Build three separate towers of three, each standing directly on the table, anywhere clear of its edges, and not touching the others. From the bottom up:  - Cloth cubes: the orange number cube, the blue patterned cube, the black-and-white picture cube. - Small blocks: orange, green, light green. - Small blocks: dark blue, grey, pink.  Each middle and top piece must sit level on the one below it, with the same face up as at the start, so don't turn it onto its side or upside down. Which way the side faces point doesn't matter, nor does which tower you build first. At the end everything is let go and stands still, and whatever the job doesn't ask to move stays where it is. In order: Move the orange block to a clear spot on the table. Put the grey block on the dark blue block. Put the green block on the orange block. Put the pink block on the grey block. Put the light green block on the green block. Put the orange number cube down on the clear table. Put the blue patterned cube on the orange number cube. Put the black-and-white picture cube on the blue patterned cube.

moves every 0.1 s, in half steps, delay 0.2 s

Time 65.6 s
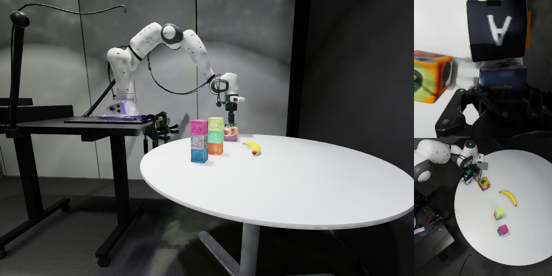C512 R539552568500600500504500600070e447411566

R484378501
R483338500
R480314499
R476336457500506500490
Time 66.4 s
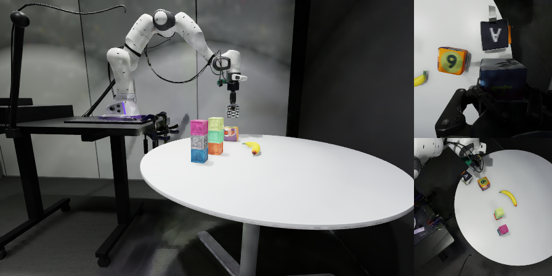C512 R540517559499600499509501600070e437394563

R470542349503524500490
R483564400504518499490
R496580443504512496490
R506576480503508494490
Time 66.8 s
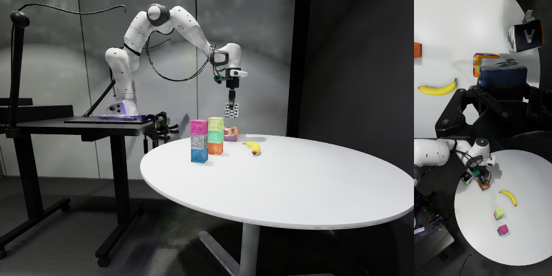C512 R535519533497600499521502598070e436393555

R511566500503504494490
R514546503500502494490
R517528503502502493490
R518516502502502493490
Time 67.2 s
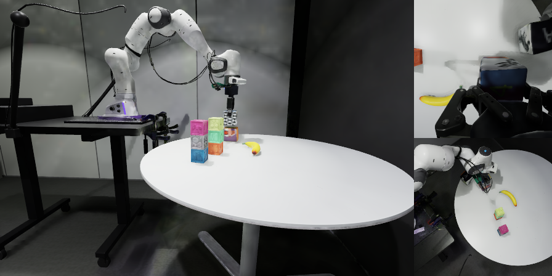C512 R533529530497600499523501597070e438397553

R518508502502502493490
R518506502500502494490
R516506502502502496490
R516506502
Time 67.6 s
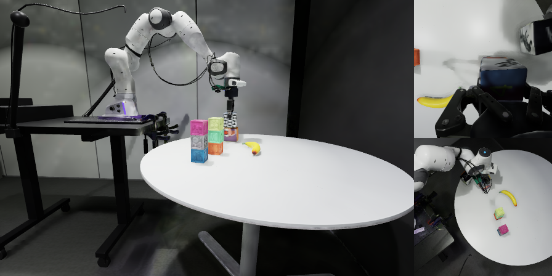C512 R533530530497600499523501597070e439398553

R516508502
R513508502
R510506502
R506504500
hold
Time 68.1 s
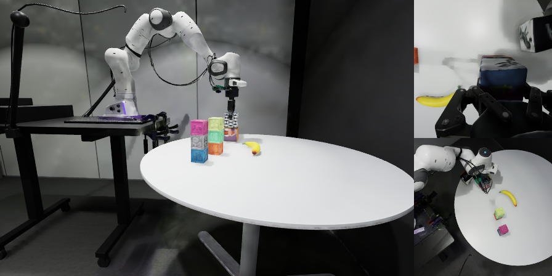C512 R535531531499600500524501597070e440399553

hold
hold
hold
hold
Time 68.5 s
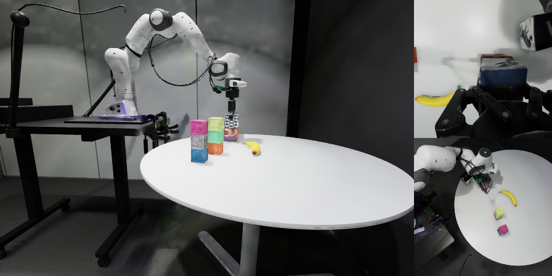C512 R535531531499600500524500597070e440399553

R499498501500500500514
R499498501500500500514
R499498501500500500514
R497498500500500500508
R489486503501500501500
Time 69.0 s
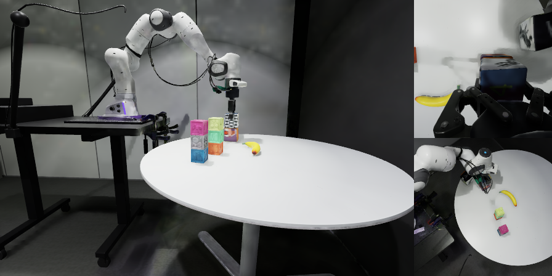C512 R535531531499600500524500597084e440399553

R477476505503500506500
R477452505
R476430504503500506500
R462410530501494504500
R448398555500490506500
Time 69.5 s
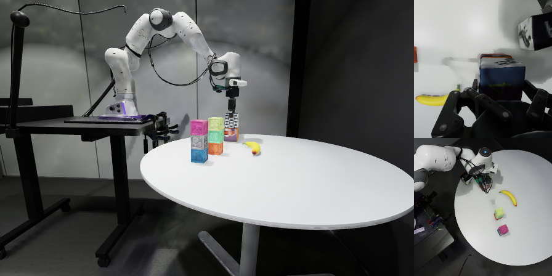C512 R536528531499600500524500597084e438397553

R427426597501482504500
R410456629499474501500
R400506639497470503500
R400542633494468500500
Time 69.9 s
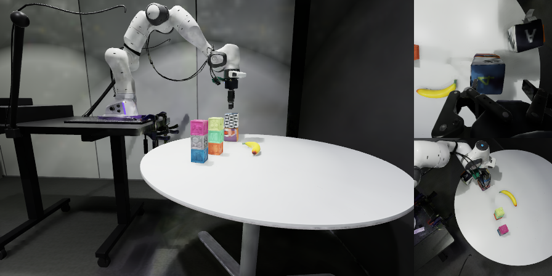C512 R533517542500600502517498598084e433390557

R411582604494470500500
R423604576494472500500
R445606538494480500500
R467600512496484498500
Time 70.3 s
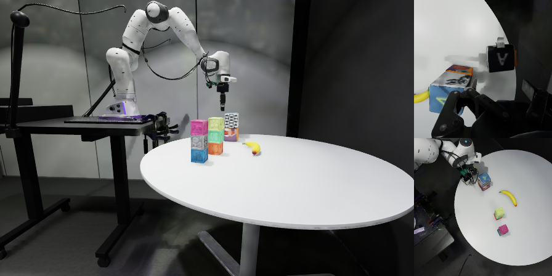C512 R521527563500600502502498600084e431387562

R485578495497490500500
R493560490497494500500
R499538490
R502522490
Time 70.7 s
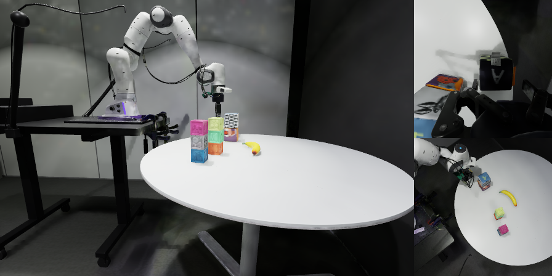C512 R517540566499600501497499600084e435391564

R505510490
R505504490
R505502490
R502504490
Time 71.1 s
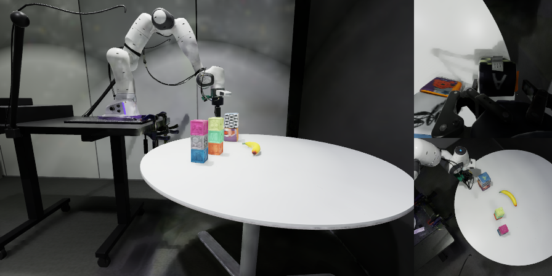C512 R517543566500600501497499600084e437393563

R502504490
R500504492
R502502493
hold
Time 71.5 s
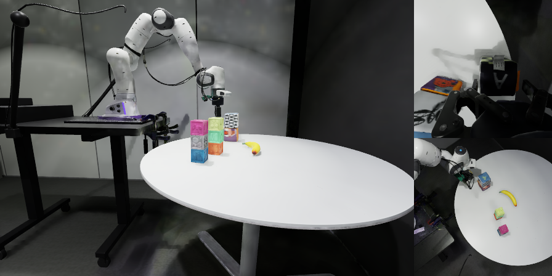C512 R517543565500600500496500600084e437393563

hold
hold
hold
hold
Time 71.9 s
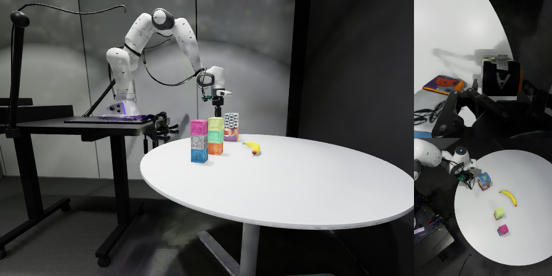C512 R517543564500600500495500600084e437394563

hold
hold
hold
hold
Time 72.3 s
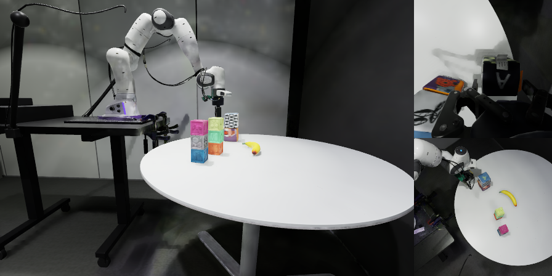C512 R517543564500600500496500600084e437394563

R504506502
R510512502500500497500
R511518503
R513524502
R504534502
R497544500
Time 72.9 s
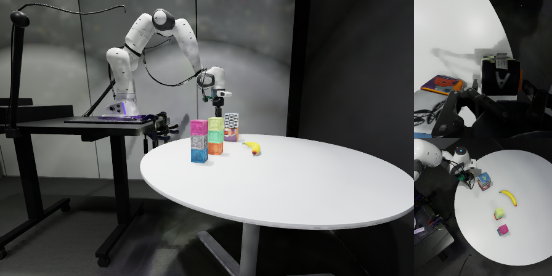C512 R518545564501600500496500600084e438395563

R494540500499500501500
R493534498
R499520499
R501510499
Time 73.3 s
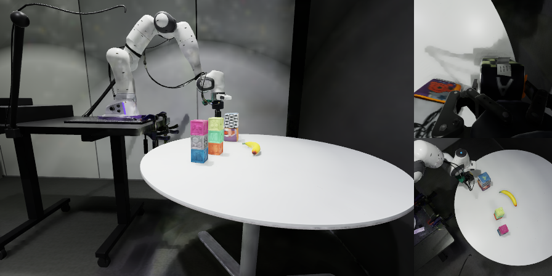C512 R517550565500600500496500600084e440398563

R504502499
hold
hold
hold
